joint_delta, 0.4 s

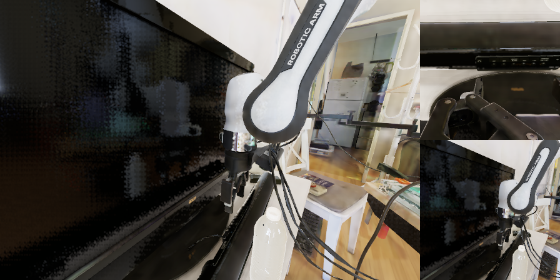R joints 7 36 -11 -124 16 160 1, 55 542 117, 0 0 -100, -96 30 0, 82. Camera -347 527 403, 94 22 -24, 24 -97 3

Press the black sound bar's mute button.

R503505498506500500501501
